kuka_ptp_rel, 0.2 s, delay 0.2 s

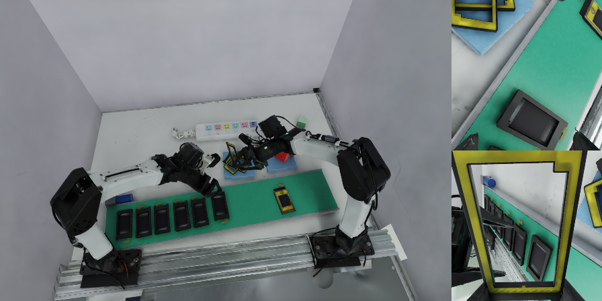R joints 33 106 70 -24 -49 31, 282 -65 145, -14 82 -56, 21 -53 -82, 57. L joints -50 100 66 -26 20 -13, 225 44 112, 3 -57 -82, -68 -62 40, 82. Camera -180 -6 967, 55 -1 -84, -6 -100 -3

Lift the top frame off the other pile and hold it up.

R: PTP_REL {A1 0.89, A2 -0.09, A3 -6.44, A4 16.01, A5 1.15, A6 13.02}
R: GRIP(41.5)
L: PTP_REL {A1 1.53, A2 -0.90, A3 -2.94, A4 5.78, A5 2.54, A6 6.51}
L: GRIP(83.0)
